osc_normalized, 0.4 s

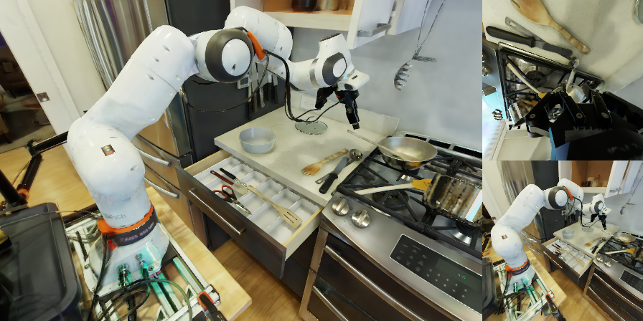R 837 -162 199, 32 -32 -89, 86 49 14, 46. Camera -47 -517 627, 52 63 -58, 76 -65 -3

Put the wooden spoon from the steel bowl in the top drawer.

[0.072, -0.098, -0.121, 0.062, -0.104, -0.092, -0.07]
